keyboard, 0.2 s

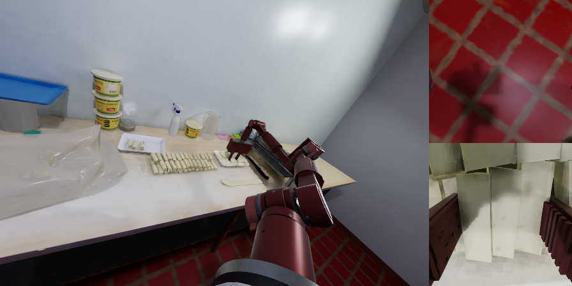R 324 520 883, -2 100 5, 96 0 30, 45. L -442 947 -297, -45 87 21, 44 1 90, 92. Base. Head -64 40. Camera 555, 16 44 88, 94 -33 0

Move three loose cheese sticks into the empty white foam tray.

R> x5 L> x1
